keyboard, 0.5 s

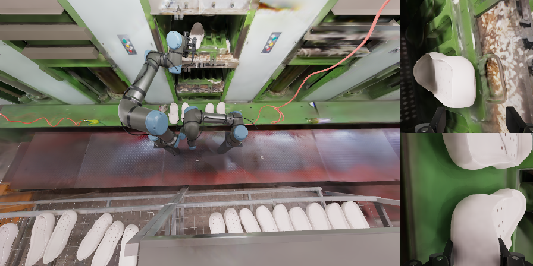R -183 1345 625, -1 53 85, -1 -85 53, 47. L -78 578 879, 19 62 76, -15 79 -60, 69. Camera 1396, 1 95 33, 100 -1 0

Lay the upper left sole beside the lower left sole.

R> f5 x40 L> x1
